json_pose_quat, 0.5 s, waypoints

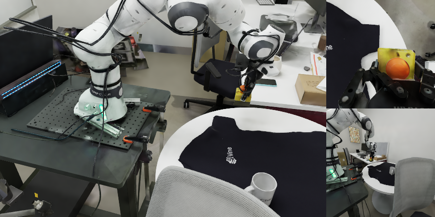R 526 310 129, -24 -3 -97, -7 100 -1, 76. Camera 517 -877 907, -24 76 -61, 95 31 0
{"arm": {"position": [0.526, 0.310, 0.129], "rotation": [0.121, 0.031, -0.992, 0.011], "gripper": 0.076}}

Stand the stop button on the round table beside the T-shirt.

{"arm": {"position": [0.533, 0.323, 0.045], "rotation": [0.124, 0.034, -0.992, 0.005], "gripper": 0.036}}
